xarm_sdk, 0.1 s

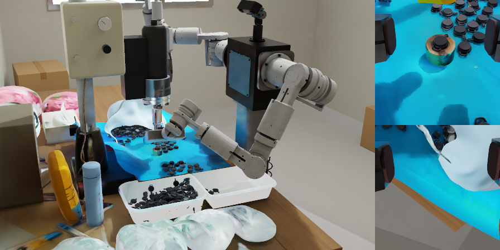R 341 -423 291, 1 3 -100, 67 -74 -1, 101. L 453 -73 92, -11 -88 -45, -99 14 -4, 102. Camera 945 1676 831, -32 -88 -34, -94 34 0
right.set_servo_cartesian([340.7, -422.7, 291.1, -179.2, -1.3, 41.9])
right.set_gripper_position(850)
left.set_servo_cartesian([453.0, -72.6, 92.3, -175.0, -62.8, -102.6])
left.set_gripper_position(850)

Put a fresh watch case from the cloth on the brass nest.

right.set_servo_cartesian([340.9, -422.4, 291.1, -179.2, -1.4, 41.9])
left.set_servo_cartesian([453.2, -72.7, 92.3, -175.0, -62.8, -102.6])
left.set_gripper_position(845)
